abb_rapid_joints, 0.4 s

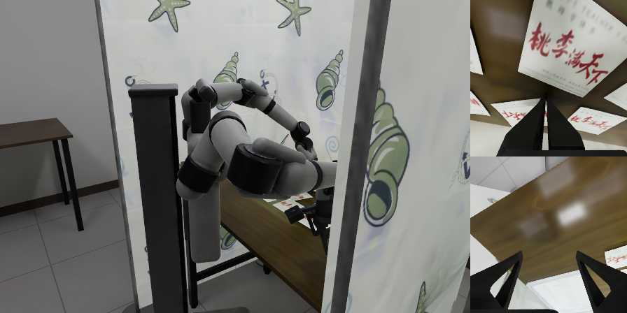R joints -60 83 -60 -127 -30 -52 -67, 342 -214 80, -2 -1 -100, 2 100 -1, 89. L joints -91 41 -108 -72 -8 -27 -41, 496 247 13, 10 0 -100, -61 79 -6, 3. Torso joints 467. Base. Camera -22 -947 616, 15 93 -34, 99 -16 0
T_ROB_R: MoveAbsJ [-59.7,83.1,-60.3,-127.1,-29.5,-52.2,-67.4], vmax, fine, tool0;
T_ROB_R: g_MoveTo 89.0;
T_ROB_L: MoveAbsJ [-90.7,40.6,-108.3,-71.9,-8.1,-26.5,-40.9], vmax, fine, tool0;
T_ROB_L: g_MoveTo 2.6;
Set_torso [467.1];
Set_base [0.0,0.0,0.0];

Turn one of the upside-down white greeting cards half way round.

T_ROB_L: MoveAbsJ [-88.6,40.2,-107.2,-63.5,-26.1,-42.6,-28.3], vmax, fine, tool0;
T_ROB_L: g_MoveTo 1.9;
